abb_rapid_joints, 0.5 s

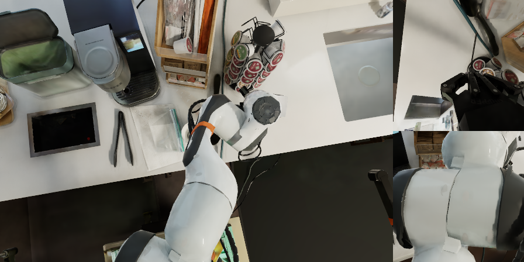R joints -12 18 -26 -114 20 150 9, 551 -407 116, 29 -16 -94, 85 49 17, 2. Camera 355 -159 1028, 13 -3 -99, -20 -98 0
MoveAbsJ [-12.2,18.3,-25.5,-114.2,20.3,150.4,9.4], vmax, fine, tool0;
g_MoveTo 2.3;

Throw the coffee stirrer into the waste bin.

MoveAbsJ [-2.2,2.0,-26.4,-120.4,6.2,132.0,28.2], vmax, fine, tool0;
g_MoveTo 0.1;
